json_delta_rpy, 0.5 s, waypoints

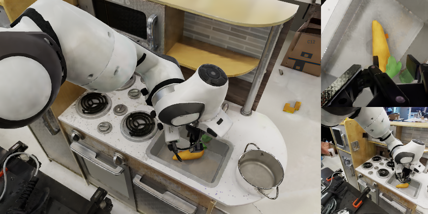R 689 -190 90, 8 12 -99, 80 58 14, 47. Camera 220 -361 832, 56 34 -76, 52 -85 0

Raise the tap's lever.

{"arm": {"position": {"x": 3.2, "y": -11.0, "z": 41.9}, "rotation": {"roll": 12.6, "pitch": 2.8, "yaw": -22.6}, "grip": 0.45}}
